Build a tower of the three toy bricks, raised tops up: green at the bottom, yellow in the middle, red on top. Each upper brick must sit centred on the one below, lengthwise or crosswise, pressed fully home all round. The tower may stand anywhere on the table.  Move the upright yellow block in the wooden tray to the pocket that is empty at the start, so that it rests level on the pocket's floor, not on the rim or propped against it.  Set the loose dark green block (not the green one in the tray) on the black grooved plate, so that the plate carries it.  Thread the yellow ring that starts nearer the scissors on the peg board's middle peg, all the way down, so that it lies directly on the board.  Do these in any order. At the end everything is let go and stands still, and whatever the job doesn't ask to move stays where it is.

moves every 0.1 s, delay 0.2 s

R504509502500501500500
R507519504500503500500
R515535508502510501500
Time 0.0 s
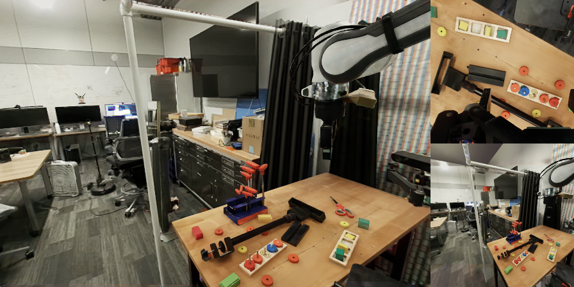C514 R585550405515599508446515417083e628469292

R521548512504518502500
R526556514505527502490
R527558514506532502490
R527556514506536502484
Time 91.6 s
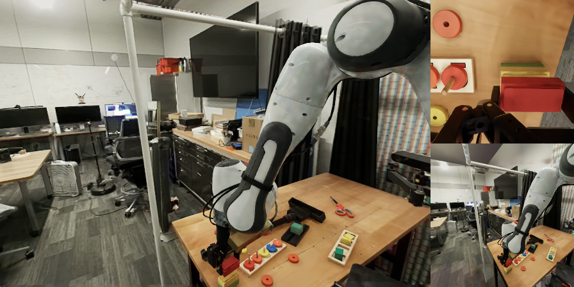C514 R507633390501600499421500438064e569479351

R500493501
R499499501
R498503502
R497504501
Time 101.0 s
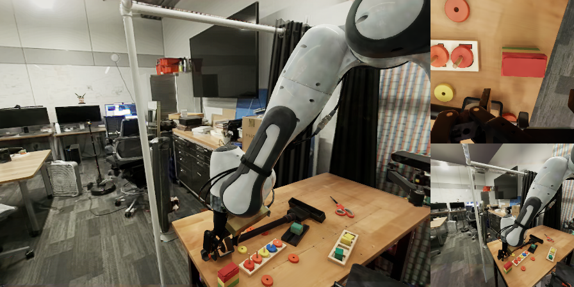C514 R505623394500600503423502436082e572476347

R505501492496502500500
R504501493497502500500
R503500495
R502499496
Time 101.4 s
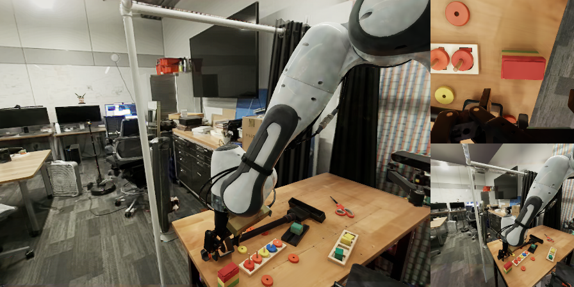C514 R505624392500600501423501437082e573475347

R501499498
R501498499
R501498500
hold
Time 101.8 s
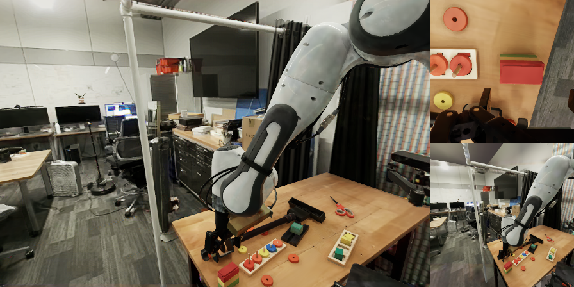C514 R506624392500600500422500437082e573475347

hold
hold
hold
hold
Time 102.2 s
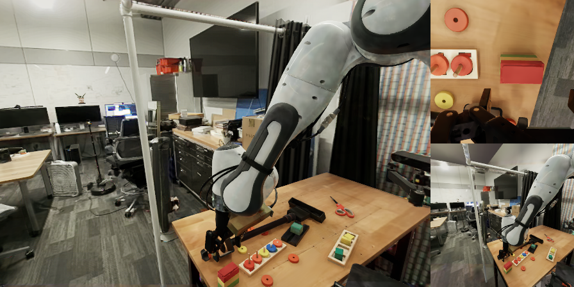C514 R506624391500600500422500437082e573475346

hold
hold
hold
hold
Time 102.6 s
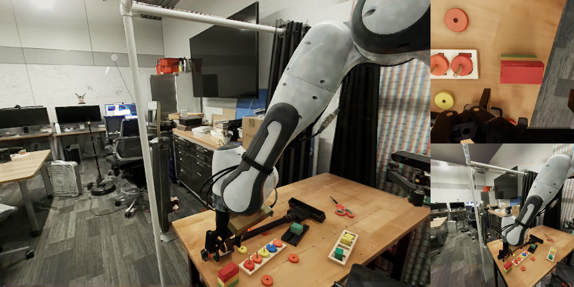C514 R506624391500600500422500437082e573475346

hold
hold
hold
hold
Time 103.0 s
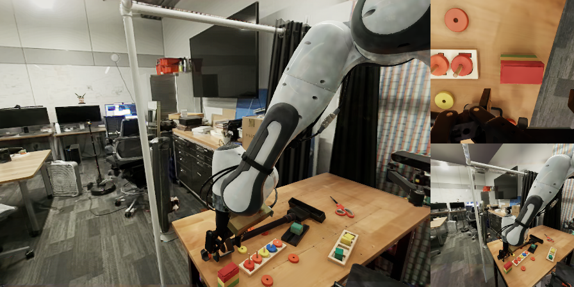C514 R506624391500600500422500437082e573475346

hold
hold
hold
hold
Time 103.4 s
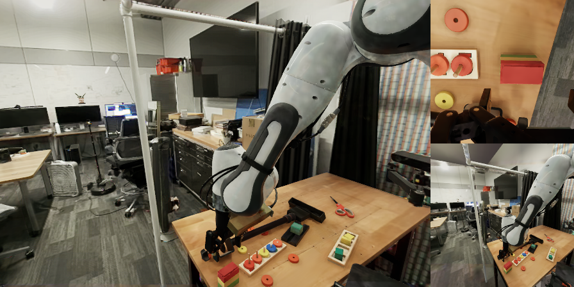C514 R506624391500600500422500437082e573475346

done
